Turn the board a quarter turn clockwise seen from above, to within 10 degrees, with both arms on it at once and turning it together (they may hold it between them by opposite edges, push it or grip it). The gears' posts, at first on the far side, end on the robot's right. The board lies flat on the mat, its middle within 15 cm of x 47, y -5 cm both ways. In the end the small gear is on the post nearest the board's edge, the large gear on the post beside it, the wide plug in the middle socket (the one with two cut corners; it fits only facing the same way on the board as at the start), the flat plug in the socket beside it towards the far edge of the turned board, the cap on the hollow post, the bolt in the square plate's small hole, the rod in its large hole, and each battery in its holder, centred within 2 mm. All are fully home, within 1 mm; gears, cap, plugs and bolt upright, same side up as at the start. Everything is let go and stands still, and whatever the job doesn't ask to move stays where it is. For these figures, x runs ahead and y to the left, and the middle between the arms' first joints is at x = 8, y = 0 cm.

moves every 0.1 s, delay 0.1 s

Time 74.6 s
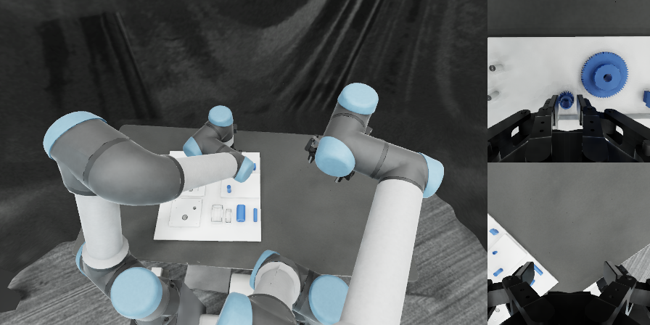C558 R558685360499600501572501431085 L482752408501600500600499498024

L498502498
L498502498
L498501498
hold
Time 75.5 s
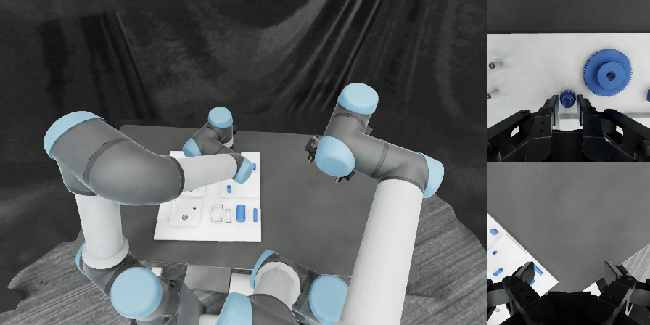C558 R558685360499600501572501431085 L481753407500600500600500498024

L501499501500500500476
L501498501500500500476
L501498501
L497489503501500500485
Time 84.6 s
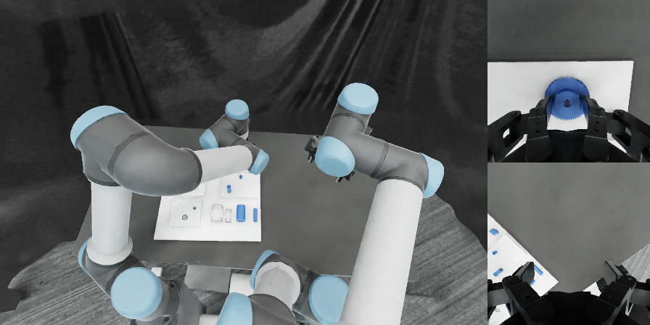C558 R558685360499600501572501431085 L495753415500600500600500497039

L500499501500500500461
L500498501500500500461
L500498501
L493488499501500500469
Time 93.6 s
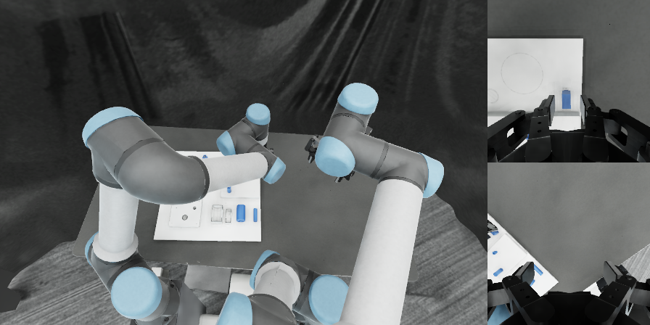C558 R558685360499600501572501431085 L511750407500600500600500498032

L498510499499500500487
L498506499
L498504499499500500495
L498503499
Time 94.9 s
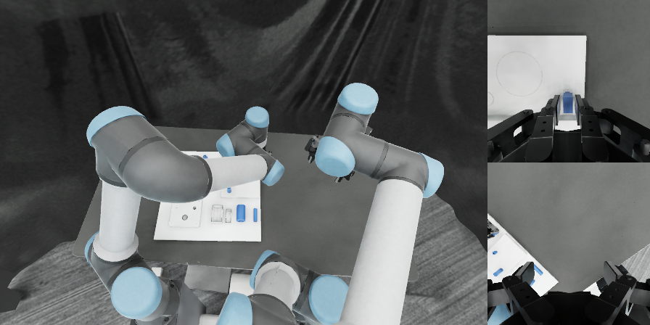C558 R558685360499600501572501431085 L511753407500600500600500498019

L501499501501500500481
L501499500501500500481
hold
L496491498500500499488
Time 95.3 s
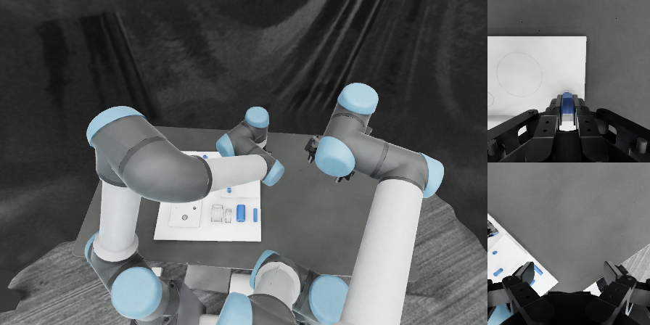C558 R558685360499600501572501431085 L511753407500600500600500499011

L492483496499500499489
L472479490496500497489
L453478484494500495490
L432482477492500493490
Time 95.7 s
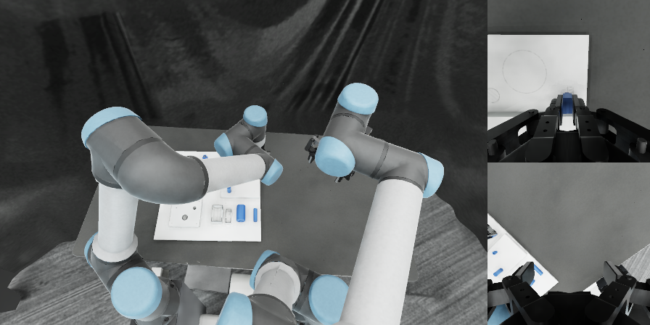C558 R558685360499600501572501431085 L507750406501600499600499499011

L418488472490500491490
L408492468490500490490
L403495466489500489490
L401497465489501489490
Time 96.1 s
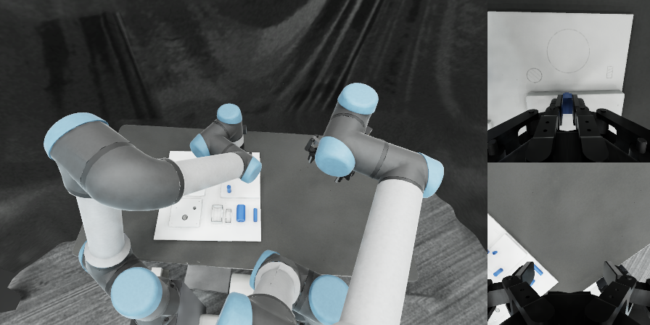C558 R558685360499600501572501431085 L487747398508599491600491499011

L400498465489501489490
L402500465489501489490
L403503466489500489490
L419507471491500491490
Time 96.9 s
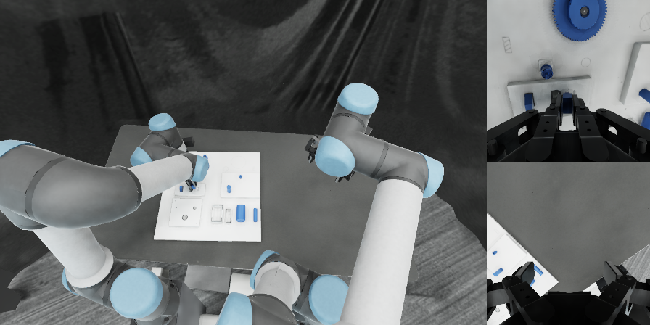C558 R558685360499600501572501431085 L449750384523595476597477500011

L494501497
L497500498
hold
hold
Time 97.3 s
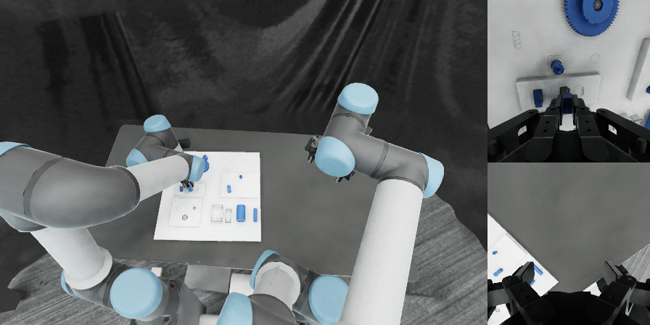C558 R558685360499600501572501431085 L448750383523594476597476501011

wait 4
L501501501
L500503502
L500504502
L500504502
L498504503
L497504503
L497503505501500501490
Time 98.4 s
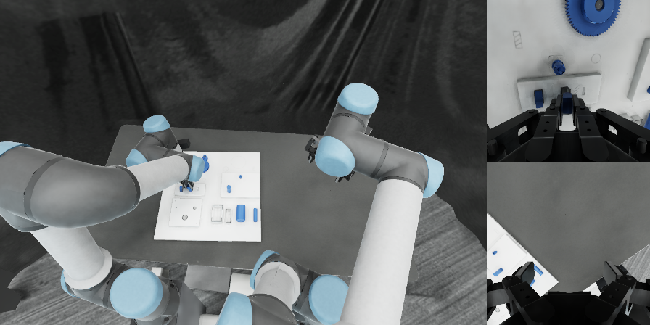C558 R558685360499600501572501431085 L447751383524594476597476501011

L498503507503500503490
L500502505509500508490
L502502503514500513490
L504502500519500517490
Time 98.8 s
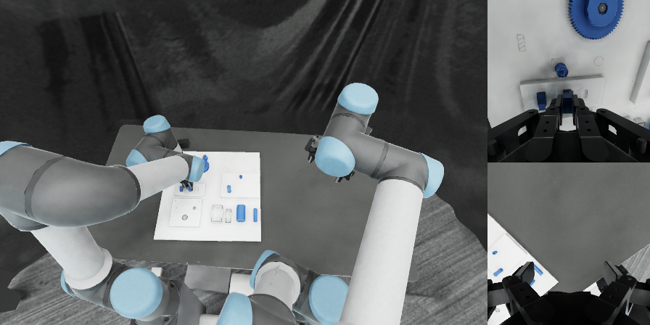C558 R558685360499600501572501431085 L447751384520596479598479500011

L504502498521500519490
L504503498519500517490
L504503497516500514490
L503505498511500509490
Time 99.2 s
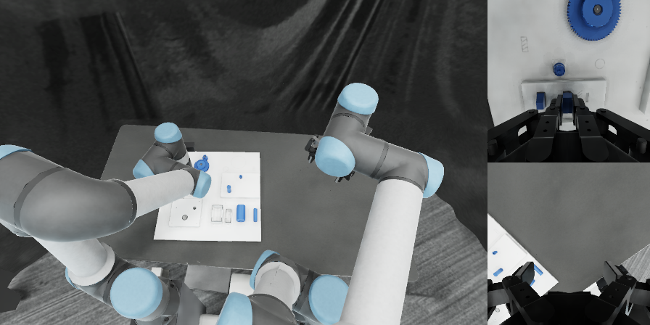C558 R558685360499600501572501431085 L448752383505600494600495498011

L502506499507500505490
L502505500504500503490
L501504500
L501502500
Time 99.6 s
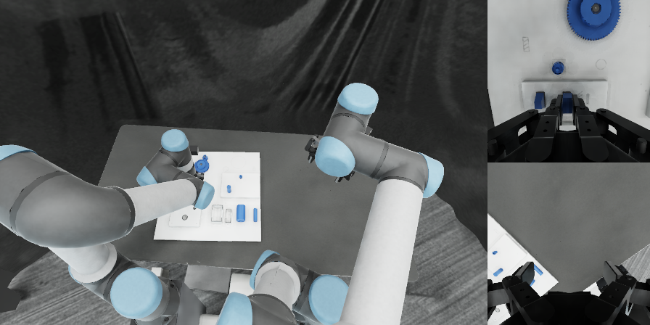C558 R558685360499600501572501431085 L448753383501600500600499498011

hold
hold
hold
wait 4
L500501500500500500514
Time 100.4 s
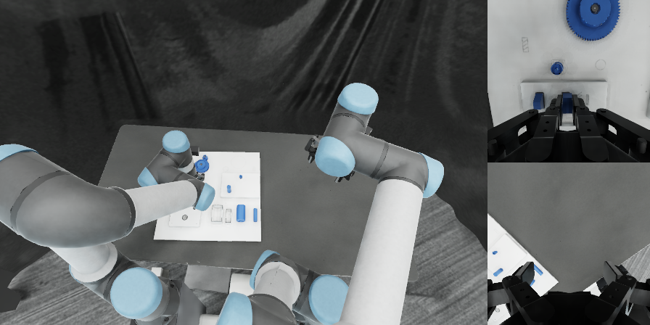C558 R558685360499600501572501431085 L448753383500600500600500498011

L500501500500500500510
L500491500500500500510
L500482500500500500510
L502477501500499500508
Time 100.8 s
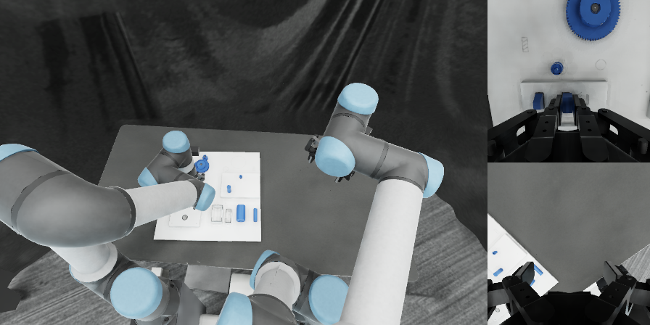C558 R558685360499600501572501431085 L448753383500600500600500498023

L504474502
L521479505500492500500
L536485509500486499500
L559490513500476499508
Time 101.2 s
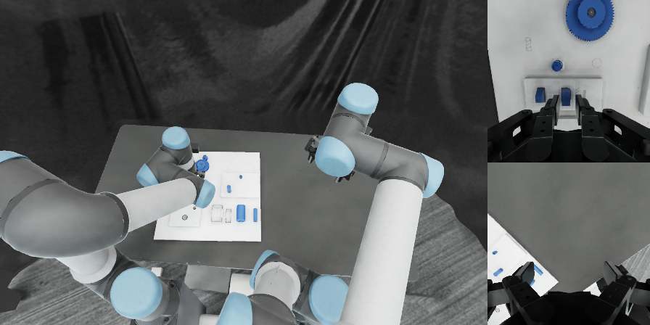C558 R558685360499600501572501431085 L450748383500600500600500501022

L576494517500469499507
L589496519500464500508
L597497520500461500508
L599498519500460500500
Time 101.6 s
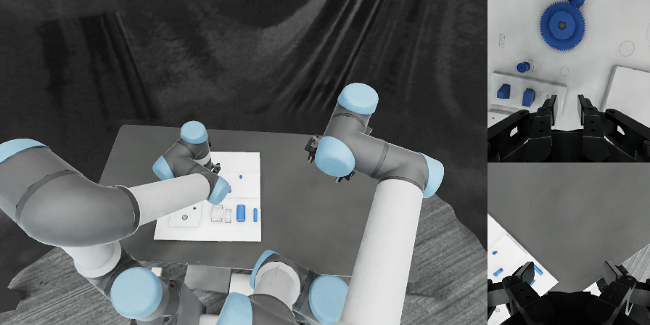C558 R558685360499600501572501431085 L468747388500600500596500527029

L598499519501460500500
L583500516501467500500
L567501513501473500500
L545500509500482500500
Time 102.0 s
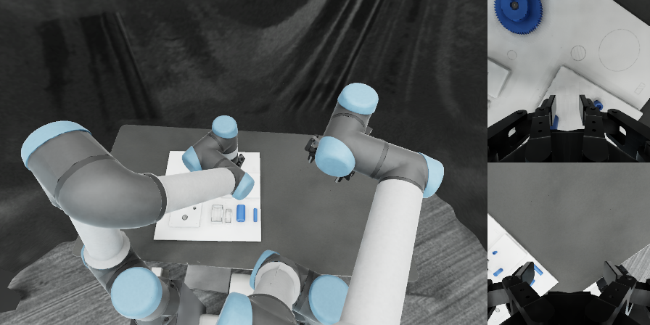C558 R558685360499600501572501431085 L490747393500600500584500555029

L528500506500489500500
L515499503500494500500
L508499502
L504498501
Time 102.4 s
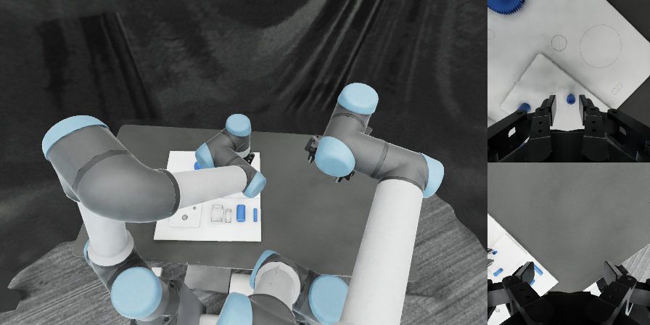C558 R558685360499600501572501431085 L496747394500600500578500562029

L502498501
L502498501
hold
hold
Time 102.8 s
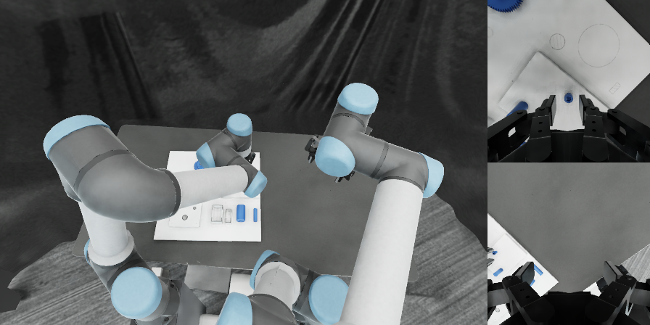C558 R558685360499600501572501431085 L497747395500600500578500563029

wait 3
L500505500
L500510500
L500514500
L500517499
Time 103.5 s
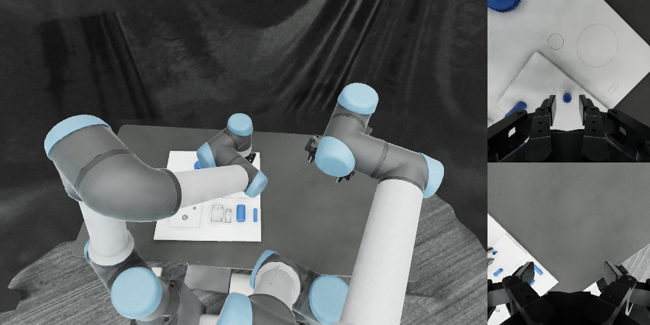C558 R558685360499600501572501431085 L497748395500600500578500563029

L499515499500501500491
L499513499500501500491
L499509499500501500491
L499506499
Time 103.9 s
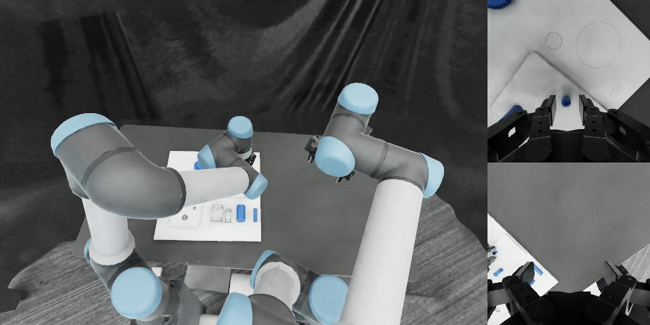C558 R558685360499600501572501431085 L497751395500600500578500562024

L499504499
L499503498
L499503498
L499502499
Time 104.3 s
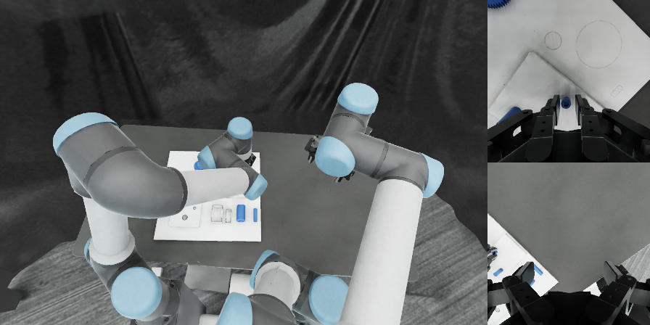C558 R558685360499600501572501431085 L497752395500600500578500562021

hold
hold
hold
hold
L500499500500499500479
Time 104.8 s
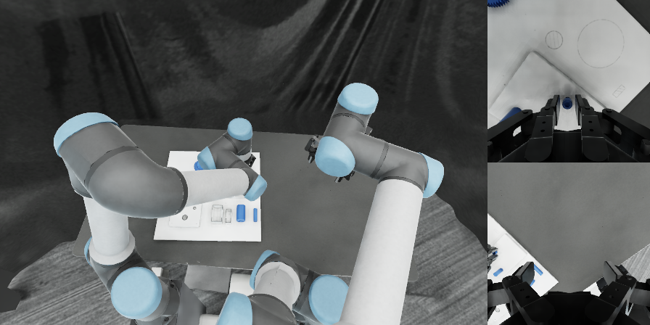C558 R558685360499600501572501431085 L497752395500600500579500562021

L500499500500499500479
L500499500500499500479
hold
L500486500500500500488
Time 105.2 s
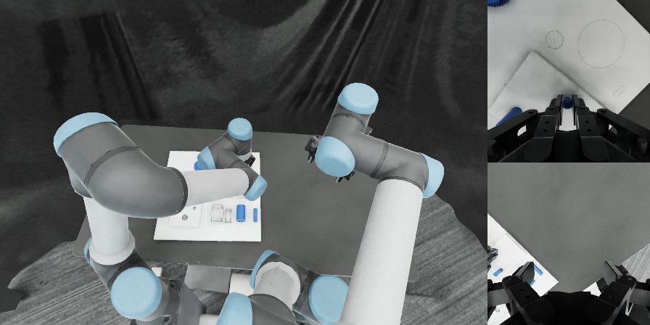C558 R558685360499600501572501431085 L497752395500600500578500562011

L500473500500500500489
L498464499499499500489
L497459498
L482467489497490501490
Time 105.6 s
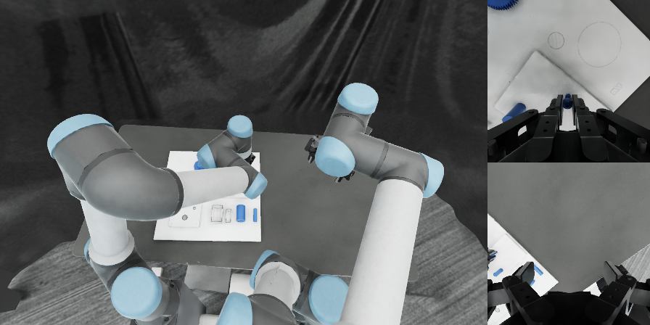C558 R558685360499600501572501431085 L496747394499600500578501563011

L468476480494482502490
L448485467491470504490
L432492456488461506490
L420496448487455509490
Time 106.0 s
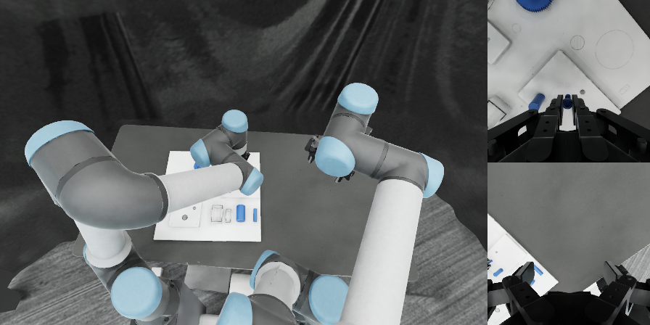C558 R558685360499600501572501431085 L488741388498600494566506574011

L414497443486451511490
L412505442486451513490
L413512442487451515490
L427521451489459513490
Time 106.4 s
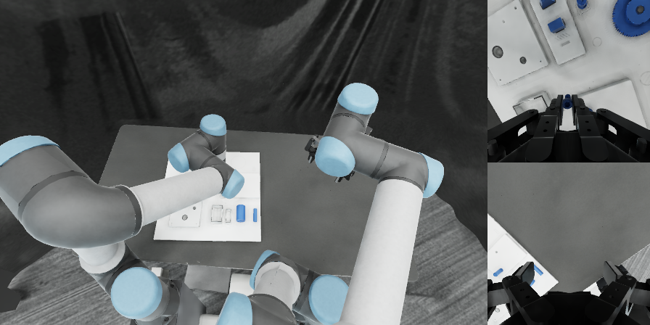C558 R558685360499600501572501431085 L468742375494598480531521593011

L440528460491467511490
L460524473494478508490
L476517484496487505490
L487510491498493502490
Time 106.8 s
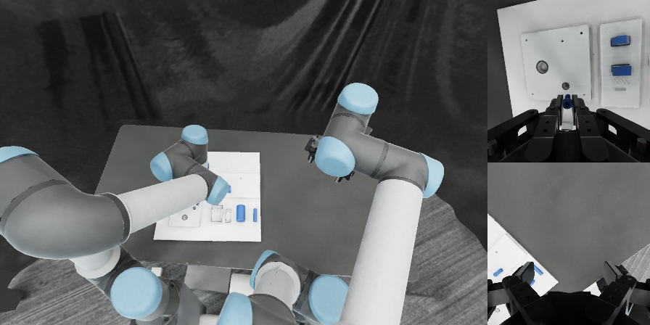C558 R558685360499600501572501431085 L455748365491595471505529596011

L494505496499496501490
L497503498
L498501499
hold
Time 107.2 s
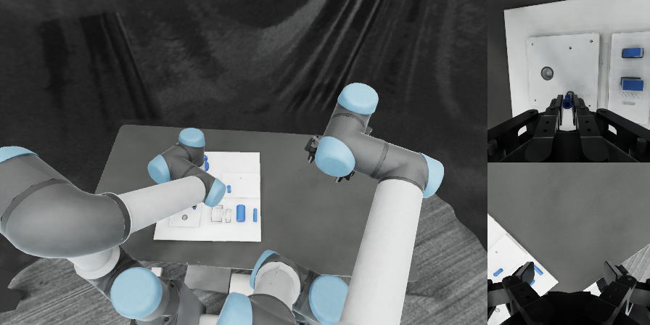C558 R558685360499600501572501431085 L454749364491595470501530595011

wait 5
L501502500
L500505500500501501490
L500506500
L500506500
L501505502
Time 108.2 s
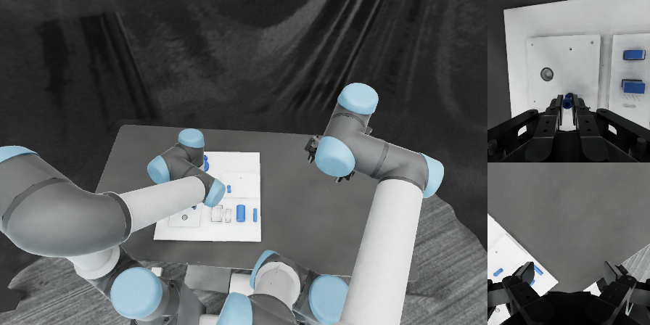C558 R558685360499600501572501431085 L453750364491595470501530595011

L501504503
L501502502506501498490
L500502500512500496490
L499501498518500494490
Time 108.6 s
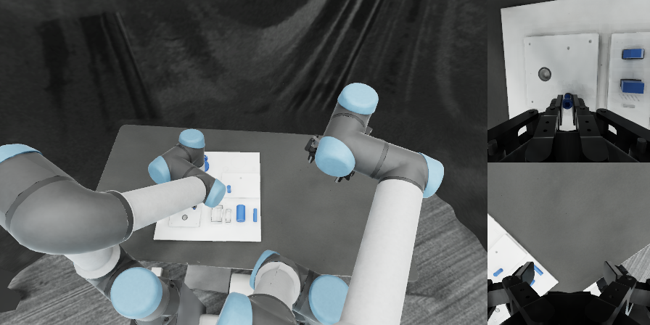C558 R558685360499600501572501431085 L453750365492596472501528596011

L499501496522500493490
L499500496523500493490
L499500496523500493490
L499500497517500495490
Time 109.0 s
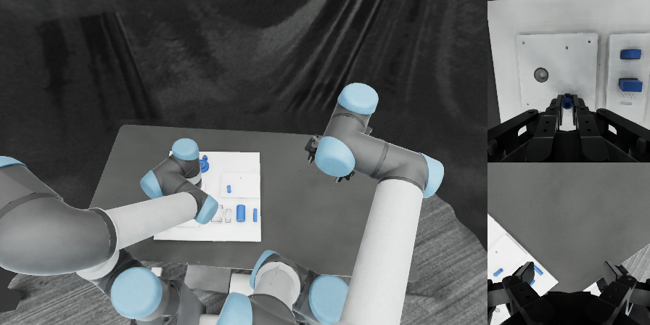C558 R558685360499600501572501431085 L453751364497599489502511599011

L499500497512500496490
L500502498507500498490
L500505499504500499490
L500505500
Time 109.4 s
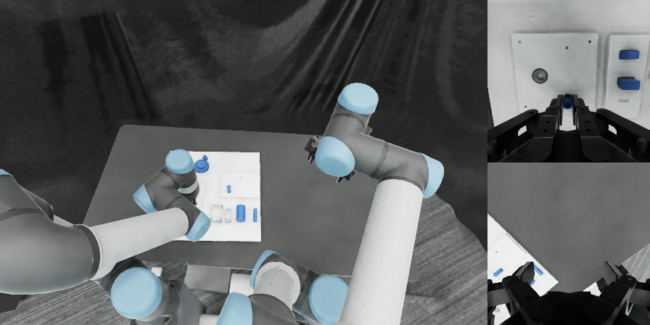C558 R558685360499600501572501431085 L453751363500600499502501600011

L500504500
L500502500
hold
hold
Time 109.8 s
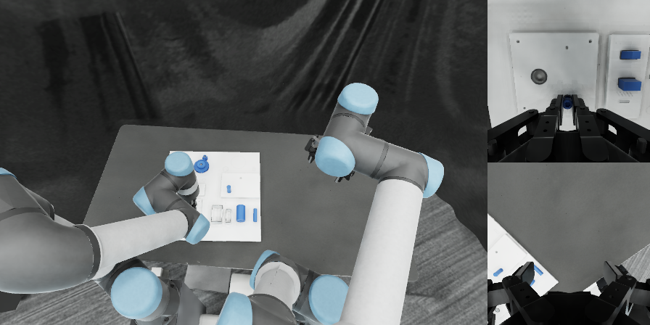C558 R558685360499600501572501431085 L453752363500600500502500600011

hold
L500501500500501501514
L500501500500501500511
L501488500500501500511
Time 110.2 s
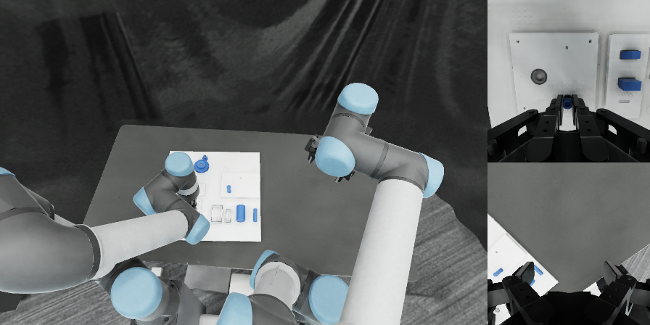C558 R558685360499600501572501431085 L453752363500600500502500600011

L501475500500500500511
L513465506500500500513
L525459513
L548466524500500499512
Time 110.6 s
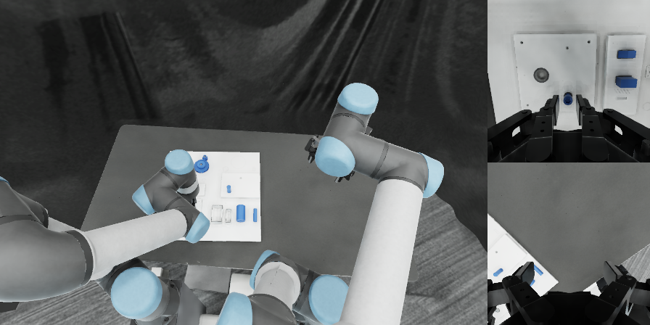C558 R558685360499600501572501431085 L454747363499600500503500600022

L567475533500500499512
L581485539500500499509
L589492543500500499507
L578497537
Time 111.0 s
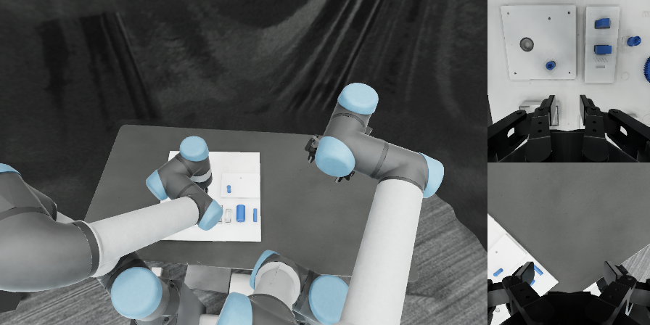C558 R558685360499600501572501431085 L469741372499600500503500600034

L566500531
L545501521
L529500513
L516499507
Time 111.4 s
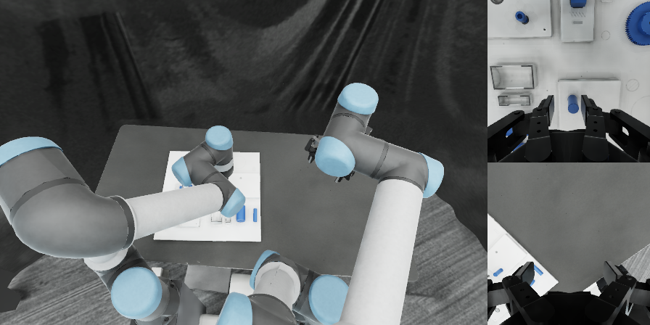C558 R558685360499600501572501431085 L483742379499600500503500600034

L509499504
L505498502
L504498502
L503498501
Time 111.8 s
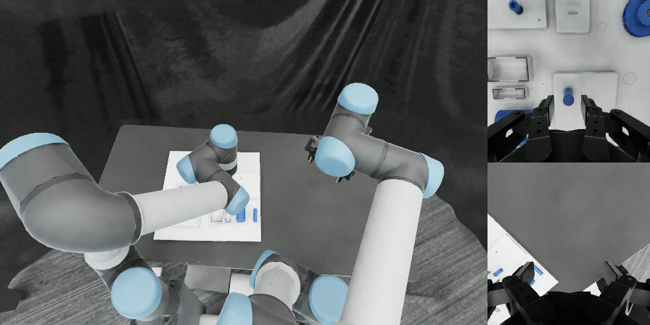C558 R558685360499600501572501431085 L485742380499600500503500600034

L502499501
hold
hold
hold
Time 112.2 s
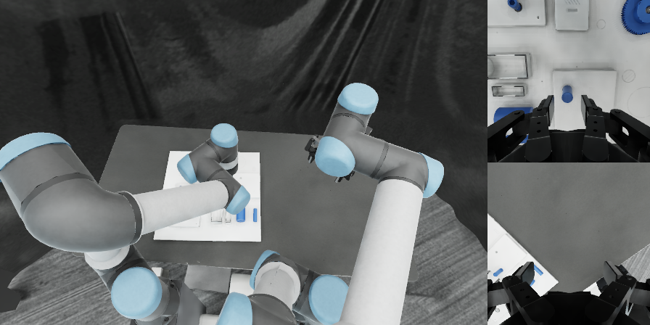C558 R558685360499600501572501431085 L486741380500600500503500600034

hold
L499507500
L499514500
L499521499
L498525499
L498523499500500500490
L498519499500500500490
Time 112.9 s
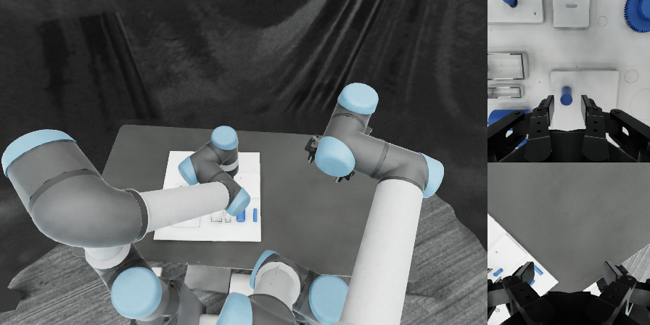C558 R558685360499600501572501431085 L486746380500600500503500600034

L498513499500500500490
L498508498
L497505498
L497503498
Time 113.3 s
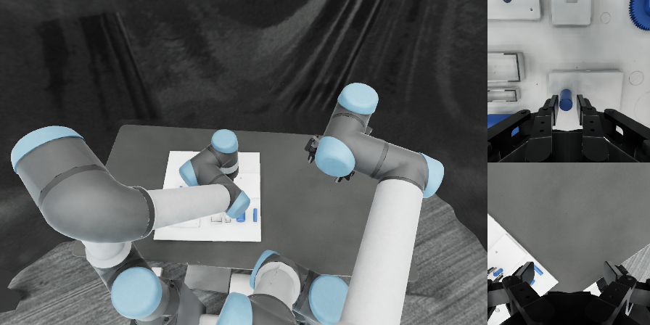C558 R558685360499600501572501431085 L486749380501600500503500600024

L498502499
L498501499
hold
hold
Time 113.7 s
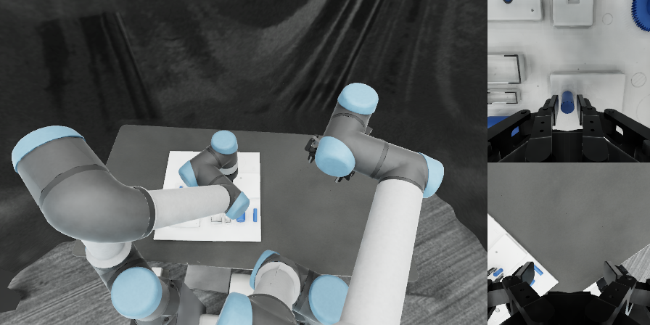C558 R558685360499600501572501431085 L485749380500600500503500600024

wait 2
L500499501500500500476
L500499501500500500476
L501499501500500500476
hold
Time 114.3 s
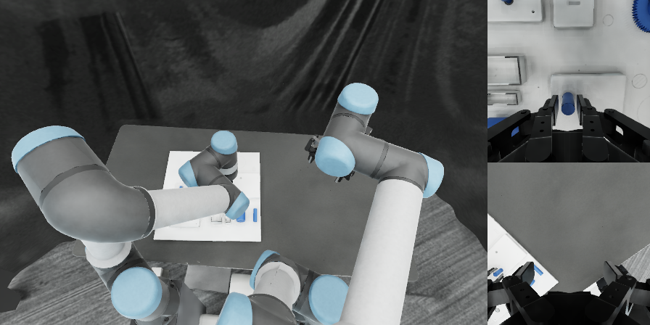C558 R558685360499600501572501431085 L485749380500600500503500600015

L501486501500500500485
L501473500500500500485
L499468499500500500485
L497466498
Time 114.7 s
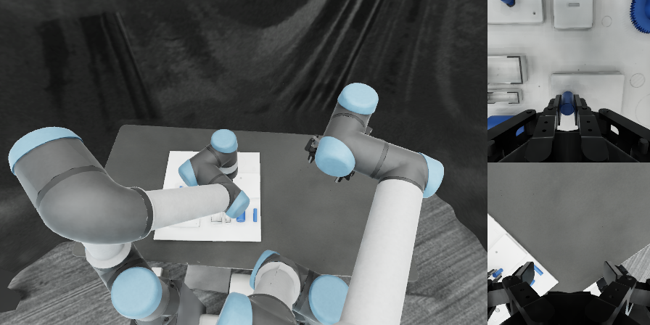C558 R558685360499600501572501431085 L485746380500600500503500600015

L484474491497500501490
L471482483495500501490
L452490473491500502490
L438495464488500503490
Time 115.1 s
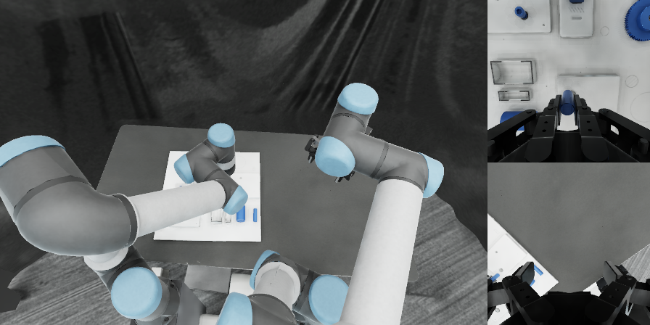C558 R558685360499600501572501431085 L481740377499600497503503600015

L427498457486500503490
L420499453485500504490
L419500452484500504490
L419500452485500504490
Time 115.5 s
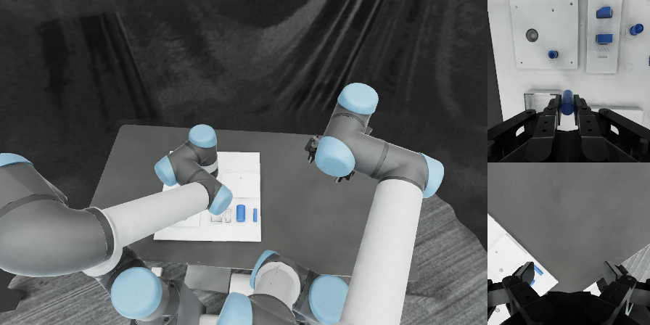C558 R558685360499600501572501431085 L463739367497599485503515599015

L432505459487500503490
L445510466489500502490
L464519477493500501490
L478525486496500501490
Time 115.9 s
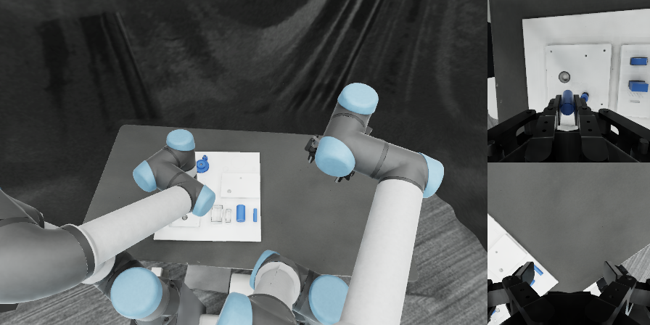C558 R558685360499600501572501431085 L448741357494597475502525597015

L488522492
L494517495
L497511497
L498506498
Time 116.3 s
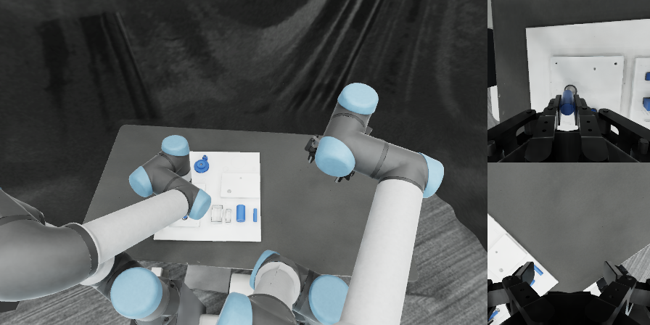C558 R558685360499600501572501431085 L446745355494596473502527596015

L499504499
L499502499
L499502499
hold
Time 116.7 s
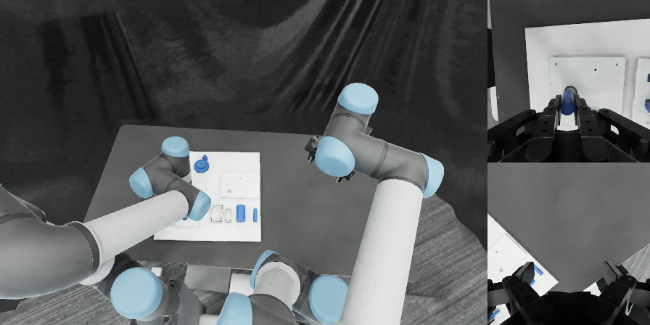C558 R558685360499600501572501431085 L445746355494596473502527596015

hold
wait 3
L500502501
L499504501
L499505501
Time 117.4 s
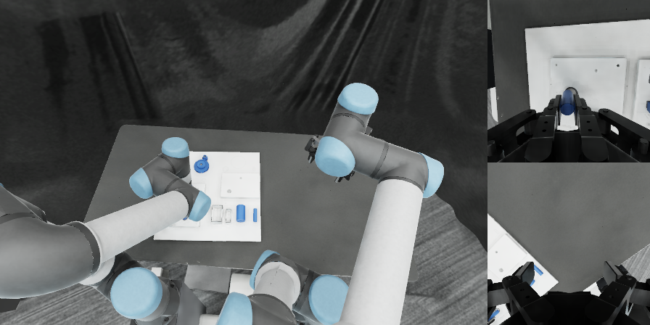C558 R558685360499600501572501431085 L445747355494596473502527596015

L499505501
L499504502
L500503503
L500502502505500499490
